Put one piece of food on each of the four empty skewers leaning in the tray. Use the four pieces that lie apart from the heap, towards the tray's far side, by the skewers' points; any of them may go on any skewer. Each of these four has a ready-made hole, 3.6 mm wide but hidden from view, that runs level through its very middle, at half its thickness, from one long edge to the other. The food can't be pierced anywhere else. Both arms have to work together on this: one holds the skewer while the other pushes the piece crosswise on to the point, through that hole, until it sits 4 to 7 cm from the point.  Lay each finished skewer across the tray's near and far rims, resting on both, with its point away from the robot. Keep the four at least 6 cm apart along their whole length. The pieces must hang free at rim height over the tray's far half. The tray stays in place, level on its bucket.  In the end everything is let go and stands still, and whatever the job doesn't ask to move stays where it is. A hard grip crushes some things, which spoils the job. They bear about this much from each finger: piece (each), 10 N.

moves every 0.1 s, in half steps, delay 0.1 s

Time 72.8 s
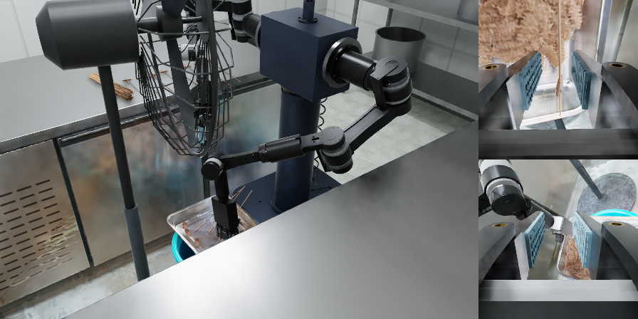C534 R470696568505561421434561543028 L494784516510597476561475425029

L488516571510484514500
L485520601515478517500
L485518622518474520500
L488514632521472519500
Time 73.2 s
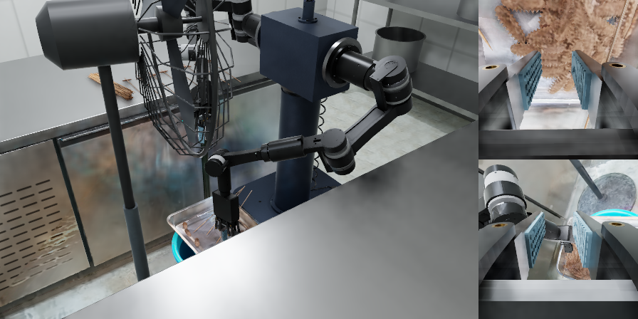C534 R470696568505561421434561543028 L491787533502599485574488433029

L494508634525474517500
L500500618523476513500
L501496595519480508500
L501496559511488505500
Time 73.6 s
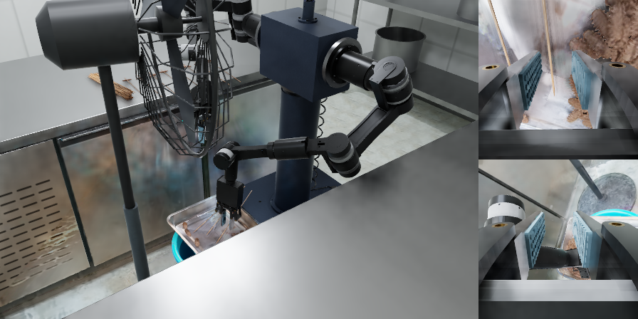C534 R470696568505561421434561543028 L489788560492600501586508449029

L503498521
hold
hold
hold
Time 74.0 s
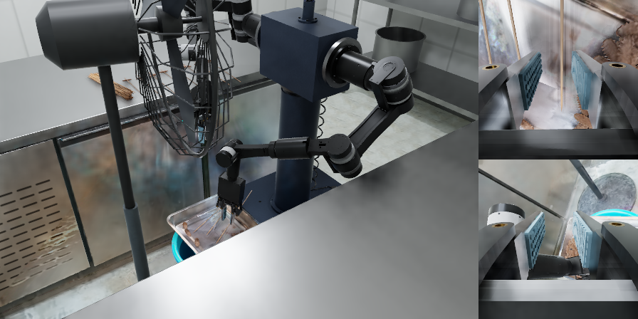C534 R470696568505561421434561543028 L490788564490599504588511453029

hold
L500506500500500500493
L500512500500500500493
L500512500500500500490
L500510500
L500510500
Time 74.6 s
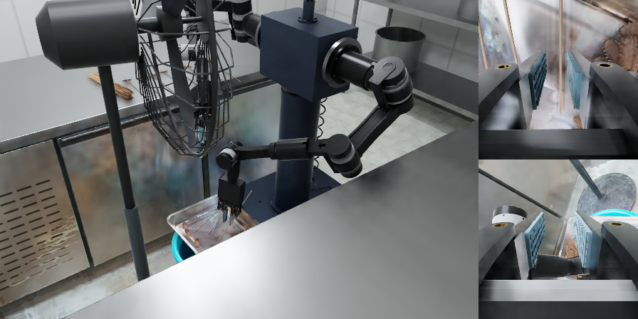C534 R470696568505561421434561543028 L490790564490599504588511453018

L502508501
L502508501
L501508498
L500506500
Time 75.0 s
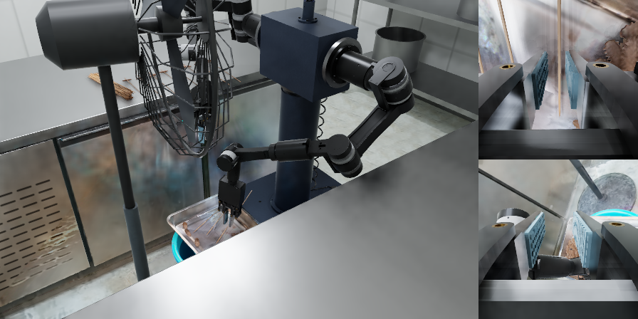C534 R470696568505561421434561543028 L490792564490599504588511453017

L500506500
L500504500
L500504500
L500504500
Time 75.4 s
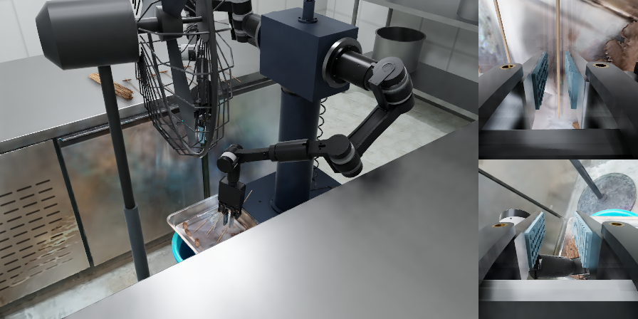C534 R470696568505561421434561543028 L490793564490599504588511453017

L500504500
L502506501
L502504501
L500504500
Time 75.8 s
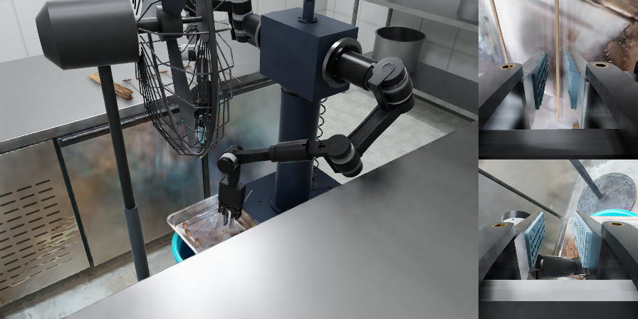C534 R470696568505561421434561543028 L490794564490599504588511453017

L500506500
L500506500
hold
L500504500
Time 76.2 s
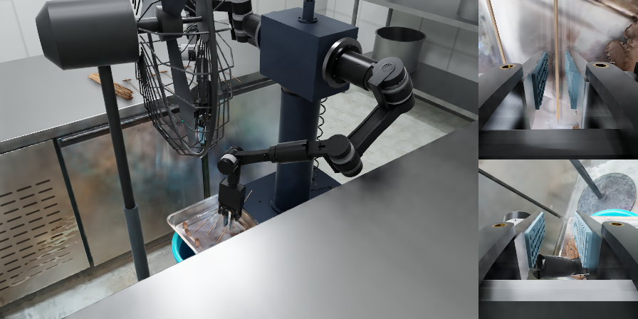C534 R470696568505561421434561543028 L490795564490599504588511453017

hold
hold
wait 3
L502500501500500500495
L500500500500500500495
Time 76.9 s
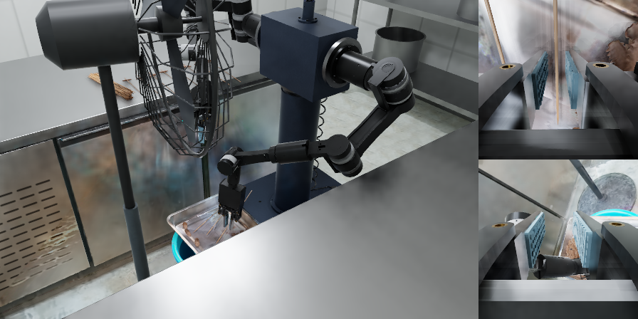C534 R470696568505561421434561543028 L490796564490599504588511453017

L500500500500500500493
L500500500500500500495
L500500500500500500495
hold
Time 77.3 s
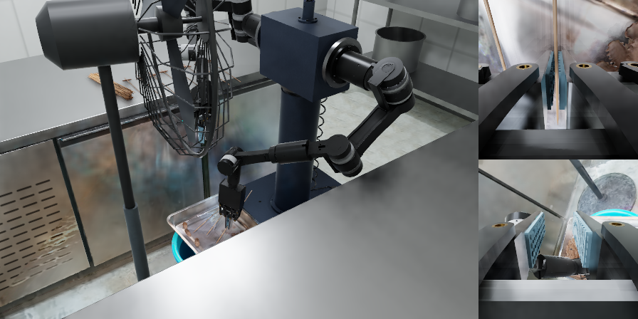C534 R470696568505561421434561543028 L490796564490599504588511453002

hold
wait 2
L500488500
L500476500499500497500
L500472500
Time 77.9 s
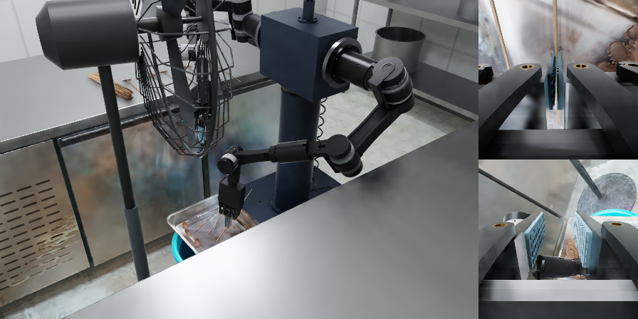C534 R470696568505561421434561543028 L490794564490599504587511453001

L499472502499500497500
L498474499
L499476497498498499500
L497474498
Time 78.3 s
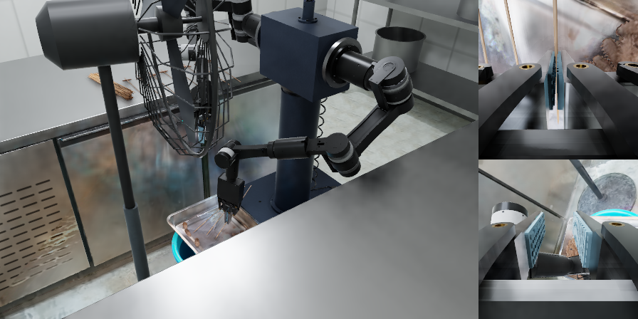C534 R470696568505561421434561543028 L490788564492600504588509453001

L497472498498498499500
L497474498
L494476498501496498500
L492474497
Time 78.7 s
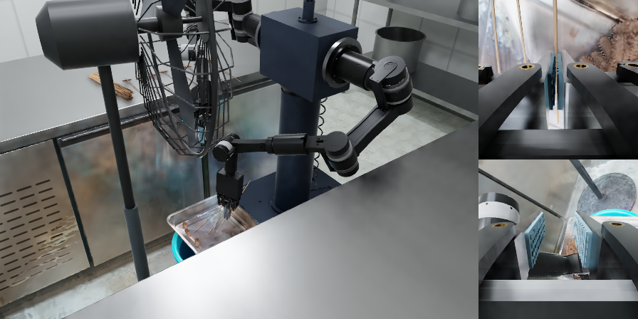C534 R470696568505561421434561543028 L489783564493600503589508455001

L494474498502496501500
L495474497
L494474494501496498500
L494476494
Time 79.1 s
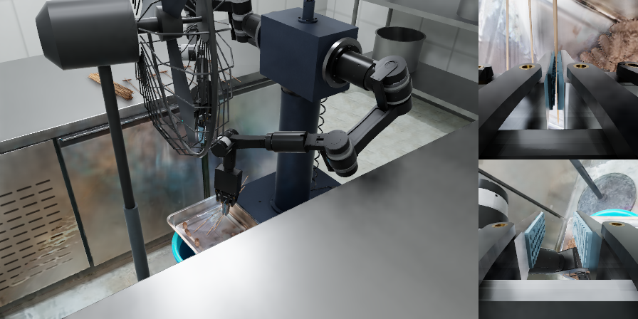C534 R470696568505561421434561543028 L488777564493600504590508457001

L495474497502496497500
L494474494502494497500
L495474497504496498500
L496474495505496496500
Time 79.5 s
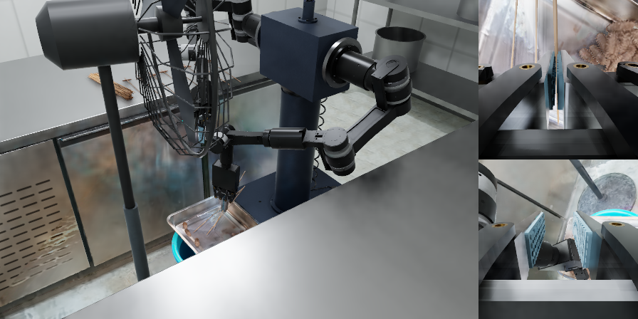C534 R470696568505561421434561543028 L487772563494600505592507461001

L497474493503496495500
L496474495503496495500
L496474495504496493500
L497474493504496493500
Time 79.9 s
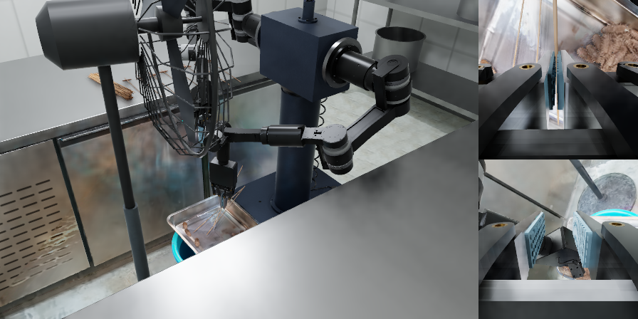C534 R470696568505561421434561543028 L486766561498600508593505464001

L497474493506496494500
L497474493506496494500
L497474493506496492500
L499474494506496492500
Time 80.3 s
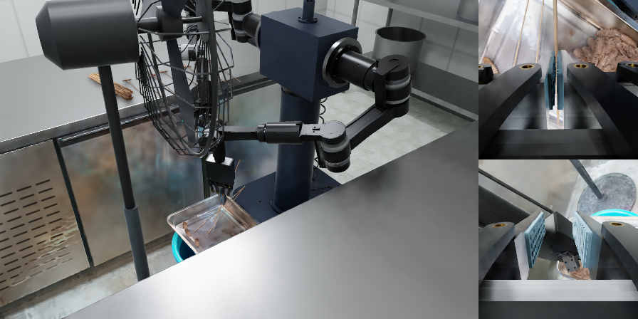C534 R470696568505561421434561543028 L486760560503599513594502467001

L499474494504496493500
L499474494506496492500
L499474494507496493500
L499474494507496493500
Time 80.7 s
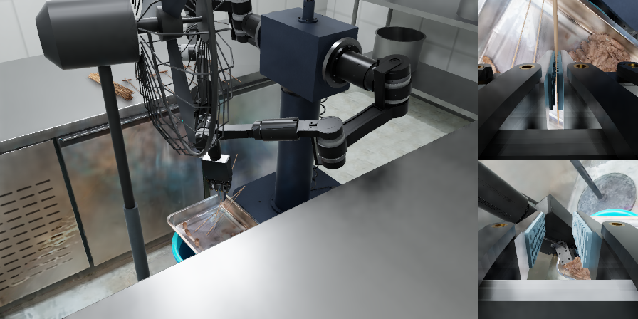C534 R470696568505561421434561543028 L486755559508598517595497470001

L498474492506496492500
L498474492504494493500
L499474494506496494500
L499474494506496494500
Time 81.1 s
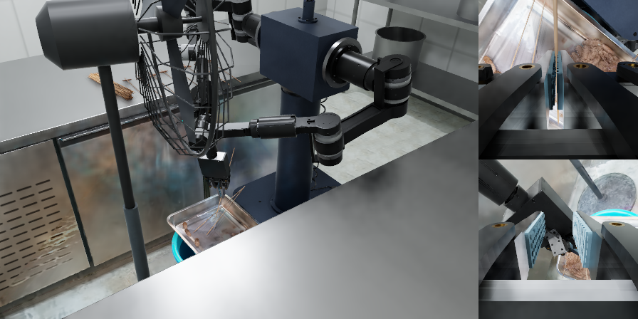C534 R470696568505561421434561543028 L486749557513597522596493473001

L498474496504496493500
L499474494506496494500
L498474496506494494500
L498474496505496496500
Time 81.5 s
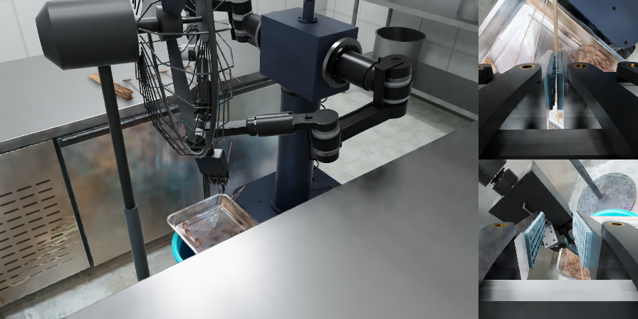C534 R470696568505561421434561543028 L485744556516595527596490476001

L497474493504496498500
L496474495504494498500
L496474495504494498500
L498474496
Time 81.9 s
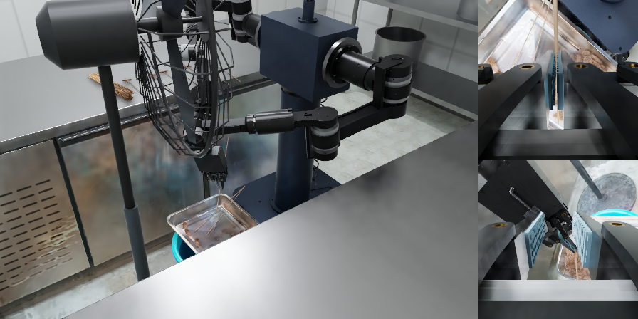C534 R470696568505561421434561543028 L485738556517594530597489478001

L497474498502496501500
L495474497503494502500
L495474497502496504500
L494474498501496506500
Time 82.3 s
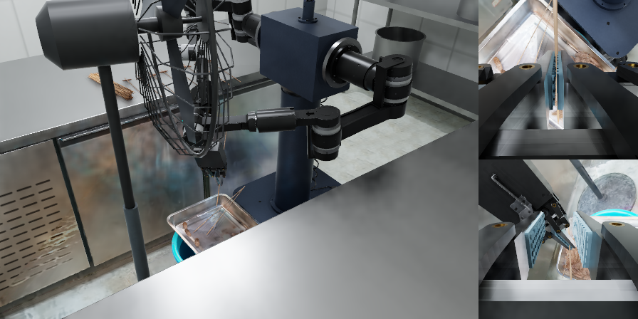C534 R470696568505561421434561543028 L484732555516593533598490482001

L494474498501494506500
L493474500500494507500
L491474499499496512500
L492476502499496512500
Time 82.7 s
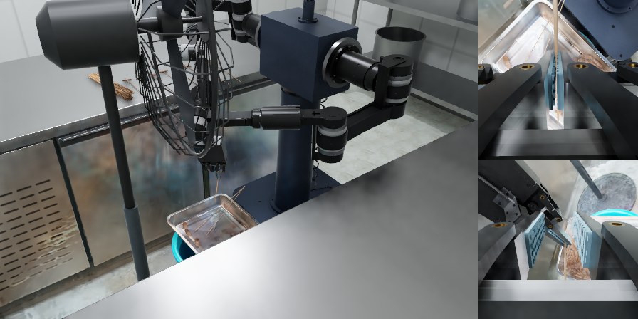C534 R470696568505561421434561543028 L483727555510594533599495485001

L490476500498494513500
L492474502497496515500
L490476500497496515500
L489476502495494518500
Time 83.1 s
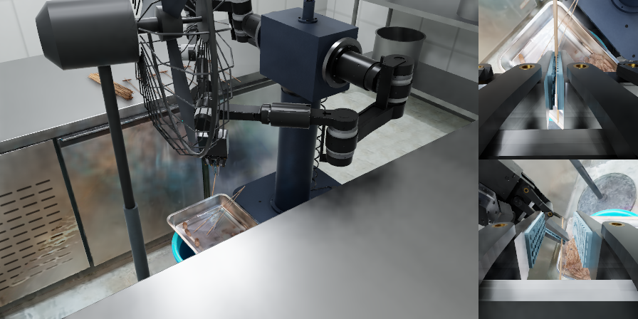C534 R470696568505561421434561543028 L481721556498595532599505489001

L488476504495494521500
L488476504495496521500
L487476501495496518500
L486476503496498517500
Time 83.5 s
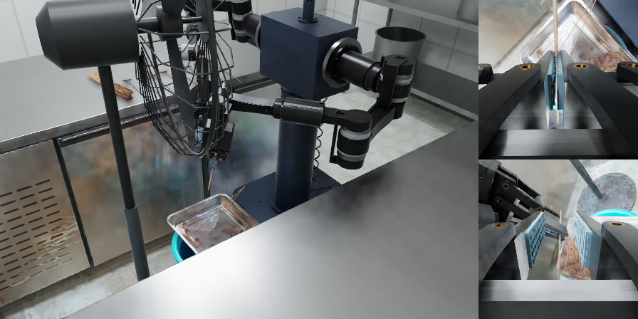C534 R470696568505561421434561543028 L478716557483594529598520493001

L486478503497498515500
L484478502498498513500
L484478502498498511500
L484480502497498508500
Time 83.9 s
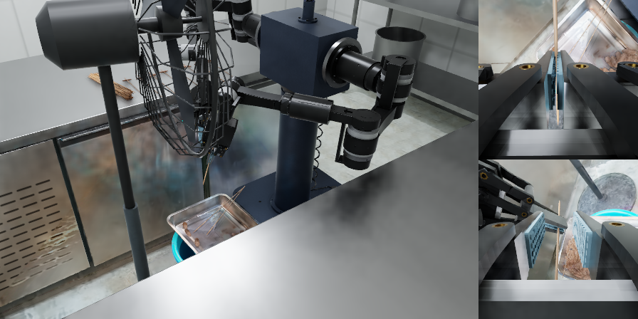C534 R470696568505561421434561543028 L474711557473592526595530494001

L483482500
L481480499
L482480498
L481480499
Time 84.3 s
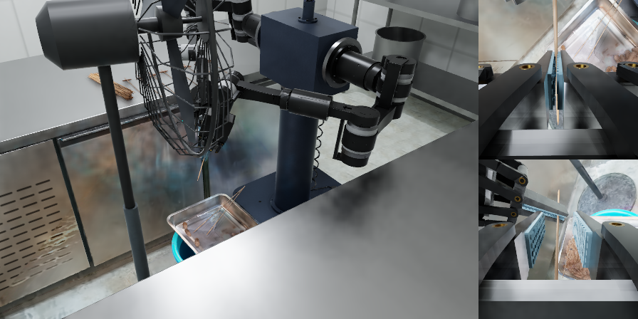C534 R470696568505561421434561543028 L470707557469592525594533494001

L481480499
L483482500
L492490502
hold
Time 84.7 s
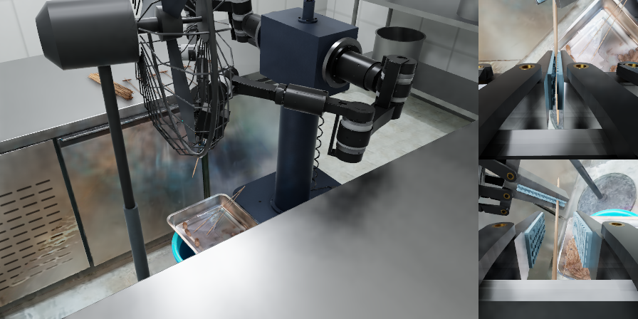C534 R470696568505561421434561543028 L466703557469592525594533494001

hold
hold
R500500500500500500493 L499502502
R500500500500500500493 L497502501
R500500500500500500486 L497502501
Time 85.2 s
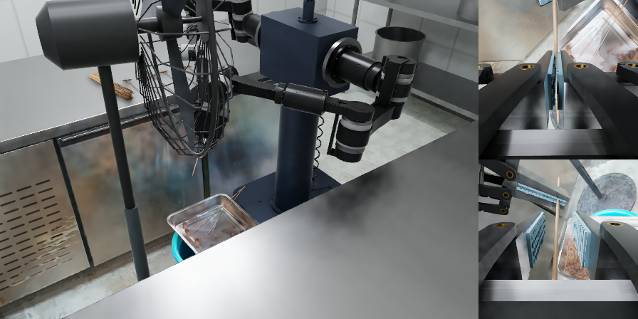C534 R470696568505561421434561543023 L466703557469592525594533494001

R500500500500500500488
R500500500500500500489
R500500500500500500494
hold
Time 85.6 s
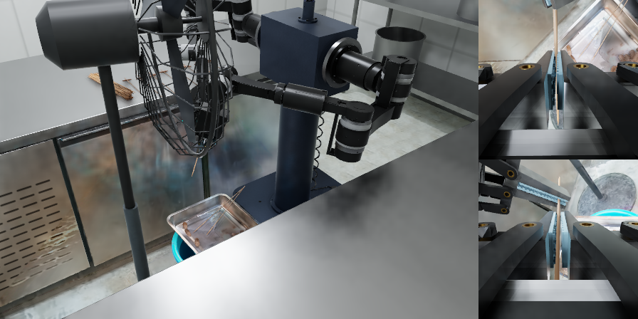C534 R470696568505561421434561543003 L466703557469592525594533494001

hold
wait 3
L500500500500500500540
L500500500500500500540
L500500500500500500540
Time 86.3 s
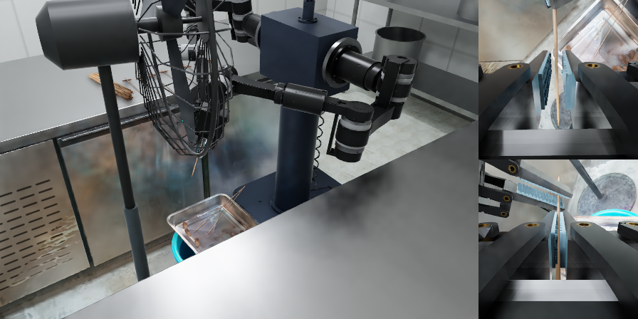C534 R470696568505561421434561543001 L466703557469592525594533494020

L500500500500500500525
L500500500500500500513
L500500500500500500506
hold
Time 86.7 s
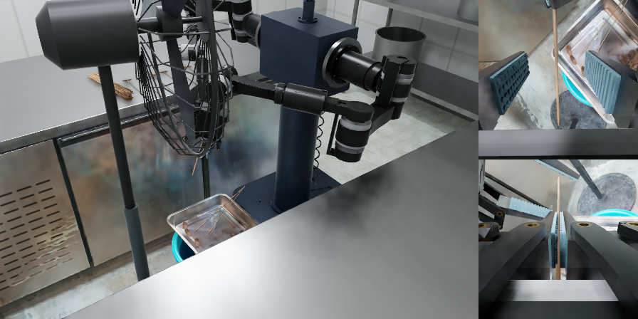C534 R470696568505561421434561543001 L466703557469592525594533494053

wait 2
L509492497
L519486493
L517486492
L521490495
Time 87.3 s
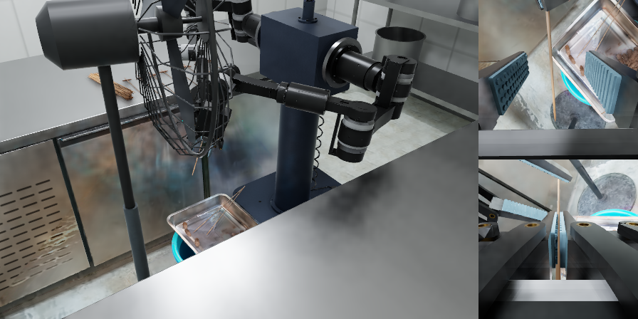C534 R470696568505561421434561543001 L468702557469592525594533494054

L525494495
L522496493
L522500496
L526504498
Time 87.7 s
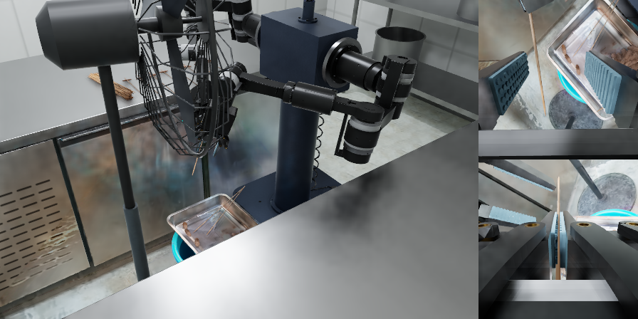C534 R470696568505561421434561543001 L473700556469592525594533494054

L524504497
L523508494497502498500
L523512494494504498500
L521512495494504498500
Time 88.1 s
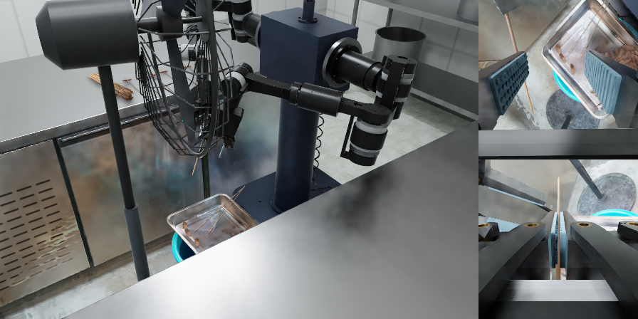C534 R470696568505561421434561543001 L478702555470592524594533492054

L519516493492506494500
L519520493488508492500
L515518496489508495500
L513520495487510494500
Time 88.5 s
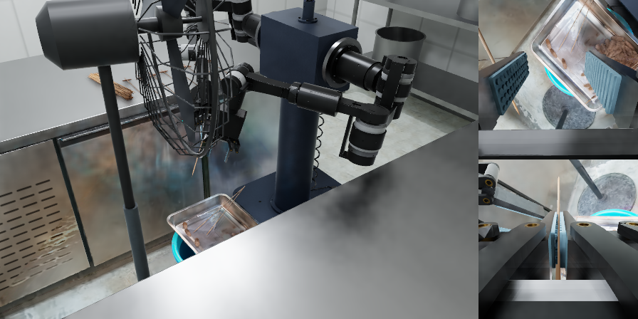C534 R470696568505561421434561543001 L482705553475595519595528486054

L513524492484512492500
L513522492484510492500
L512522493485510490500
L512524493487512491500
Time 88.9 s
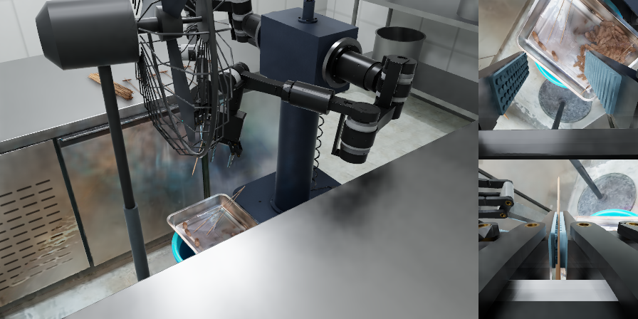C534 R470696568505561421434561543001 L485710551482598510595520476054

L512524493487512491500
L510524492487512491500
L509526494488514492500
L509526494490512490500
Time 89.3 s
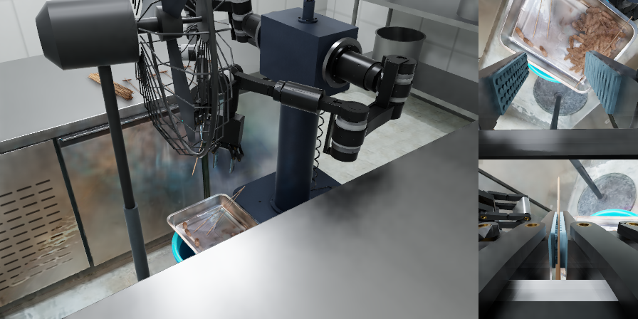C534 R470696568505561421434561543001 L488715549489599501593511465054

L509524494490512490500
L507524493491512492500
L507526493493512493500
L506526494493512493500
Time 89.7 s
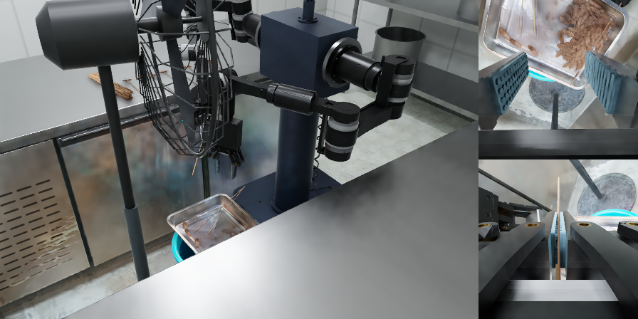C534 R470696568505561421434561543001 L489721548495600494590502456054

L504526493493512493500
L504526493493512493500
L503526495494510494500
L502526494496510495500
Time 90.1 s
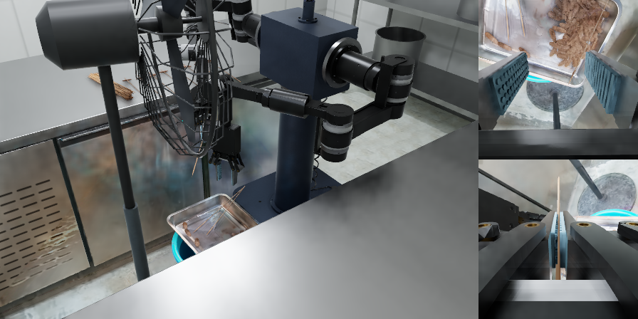C534 R470696568505561421434561543001 L490727546500599489585494448054

L502526494496512495500
L502526494496512495500
L499528494498512496500
L499528494499510497500
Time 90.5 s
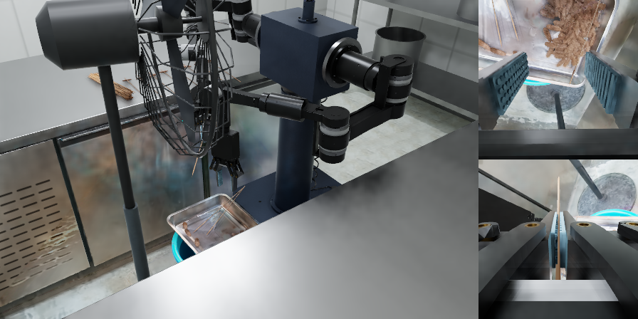C534 R470696568505561421434561543001 L491731545503599487581490442054

L498526496499510497500
L496526495499512497500
L496526495499510497500
L493526496499510497500
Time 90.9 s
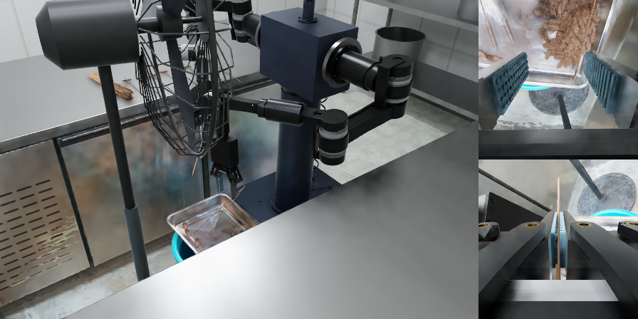C534 R470696568505561421434561543001 L491738543504599485574487434054

L492526497501510498500
L493526496503510499500
L492526497502510501500
L491526496500510500500
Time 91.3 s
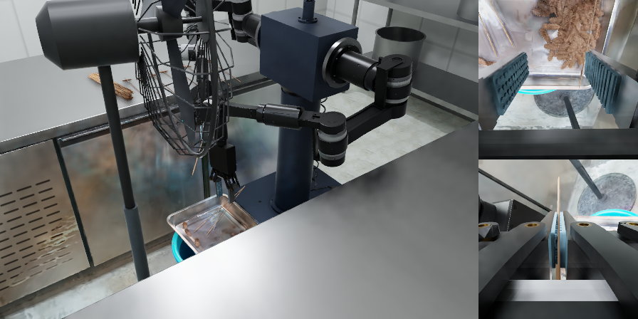C534 R470696568505561421434561543001 L489743542504599486569487429054

L491524496500510500500
L489524498502510501500
L489524498503510502500
L488524499503510502500
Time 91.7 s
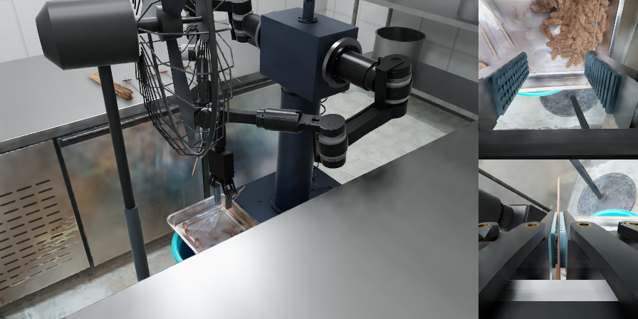C534 R470696568505561421434561543001 L487749542502599487563488423054

L487524498501510503500
L487524498501510503500
L488524499502510504500
L486524500502510504500
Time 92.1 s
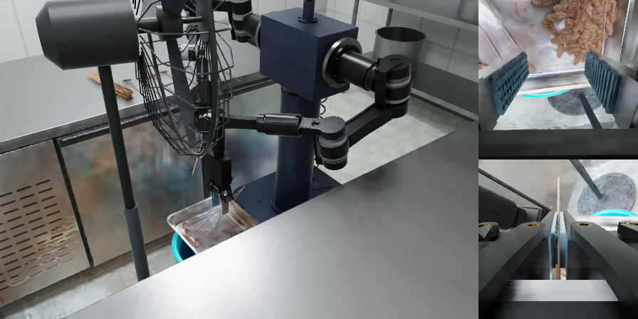C534 R470696568505561421434561543001 L484754541499599488557490418054

L484524499502510504500
L485522497502508504500
L486522500501508506500
L484522502501510506500
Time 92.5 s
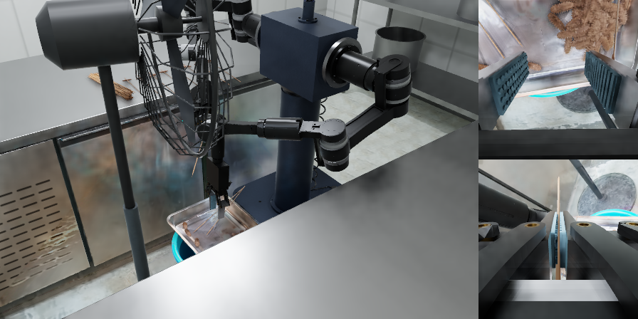C534 R470696568505561421434561543001 L481758541496599489551493414054

L483522500501510506500
L483522500500508507500
L483522500498510506500
L483520500499510504500
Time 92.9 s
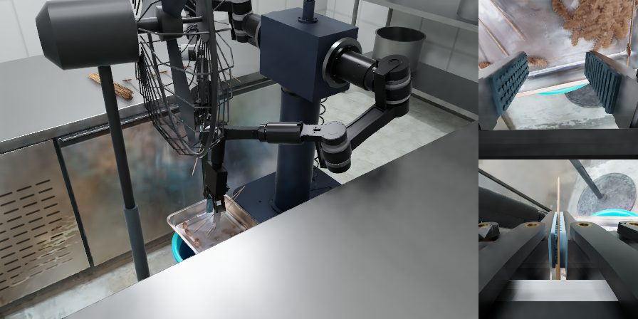C534 R470696568505561421434561543001 L477764541490599490544496411054

L482520502501508506500
L482520502500508507500
L482520502500510507500
L481520504500510507500
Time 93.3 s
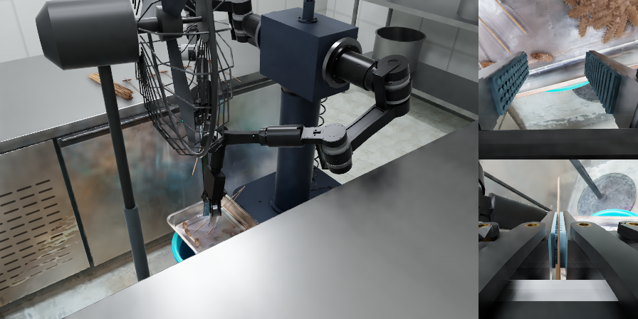C534 R470696568505561421434561543001 L472768542484598491538498407054

L482520502499508509500
L482520502499508509500
L482520502498508506500
L481518504498508506500
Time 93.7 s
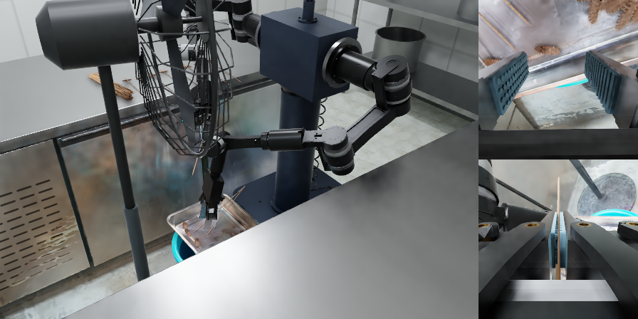C534 R470696568505561421434561543001 L468773542478597492532499405054

L481518504499508509500
L481520504499510509500
L479520503497510508500
L479518503497508508500
